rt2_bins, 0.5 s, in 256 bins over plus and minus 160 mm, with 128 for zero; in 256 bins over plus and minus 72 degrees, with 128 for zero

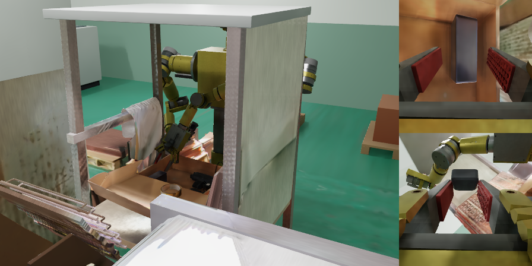R 265 -70 199, 59 64 49, 70 -11 -71, 32. L 539 -92 102, 34 -36 -87, -10 -93 35, 58. Camera 1910 835 863, -83 -44 -34, -47 88 0

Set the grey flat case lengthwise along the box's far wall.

0 128 128 128 128 128 128 255 124 122 102 129 128 127 65
